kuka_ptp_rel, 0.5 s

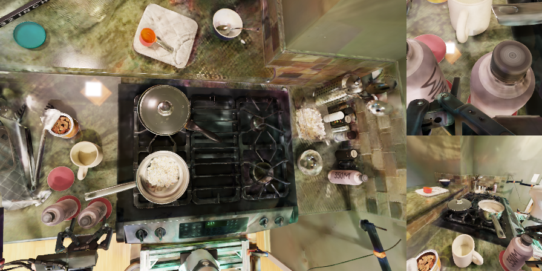R joints 50 -10 22 -147 -67 133 -58, 278 413 117, 76 2 -65, 2 -100 -1, 90. Camera 444 216 929, 13 -23 -96, -1 -97 23

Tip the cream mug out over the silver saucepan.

PTP_REL {A1 3.34, A2 -9.94, A3 -6.80, A4 3.27, A5 19.68, A6 -1.29, A7 -14.28}
GRIP(46.5)
